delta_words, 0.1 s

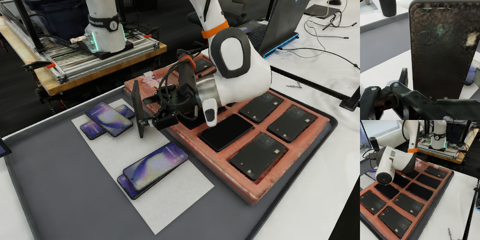R -101 386 432, -94 34 -3, -3 0 100, 88. Camera 466, 1 69 72, 100 -2 0

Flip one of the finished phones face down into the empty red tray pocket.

R left 1 up 1 tipaway 0 open 1
